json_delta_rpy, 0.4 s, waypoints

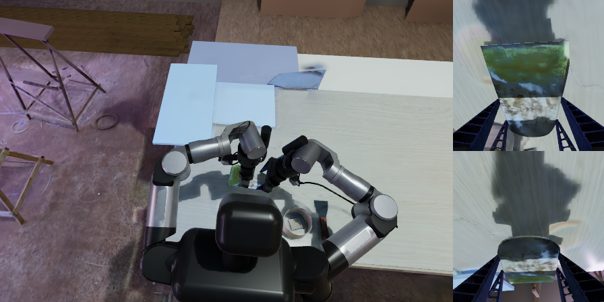R 372 -95 153, 6 40 -91, -98 18 1, 84. L 381 -42 157, 0 0 -100, 98 -17 0, 93. Camera -112 16 1140, 53 4 -85, 8 -100 1

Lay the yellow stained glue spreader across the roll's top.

{"right": {"position": {"x": -1.5, "y": 0.2, "z": -0.6}, "rotation": {"roll": -0.4, "pitch": -0.4, "yaw": 0.5}, "grip": 0.66}, "left": {"position": {"x": -1.3, "y": -0.5, "z": 0.0}, "rotation": {"roll": -0.1, "pitch": 0.2, "yaw": -0.2}, "grip": 0.74}}
